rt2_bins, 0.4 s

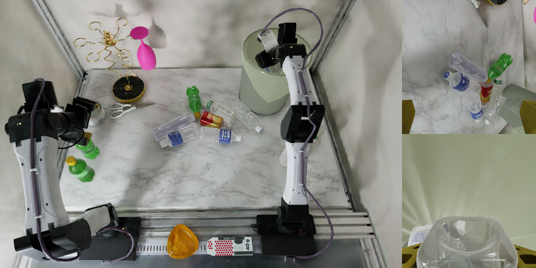R 637 -286 206, 70 14 -70, 43 -86 27, 49. L 259 319 309, 58 -16 -80, 74 -30 60, 78. Camera -164 -10 951, 50 0 -87, -1 -100 -1

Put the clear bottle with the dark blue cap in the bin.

0 127 128 120 127 132 129 232 120 135 125 135 123 134 42
